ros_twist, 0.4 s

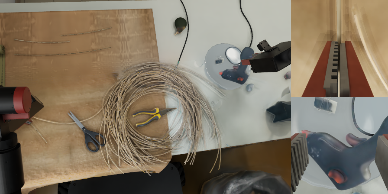R 562 -442 127, 35 13 -93, 37 -93 1, 43. L 452 312 28, 4 1 -100, 60 -80 1, 1. Camera 292 71 792, 25 -18 -95, -14 -98 15

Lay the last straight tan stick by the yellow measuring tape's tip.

right_twist: {linear: {x: 0.000, y: 0.000, z: 0.000}, angular: {x: 0.00, y: 0.00, z: 0.00}}
right_gripper: {position: 0.043}
left_twist: {linear: {x: -0.054, y: 0.040, z: -0.008}, angular: {x: 0.00, y: 0.00, z: -0.73}}
left_gripper: {position: 0.000}
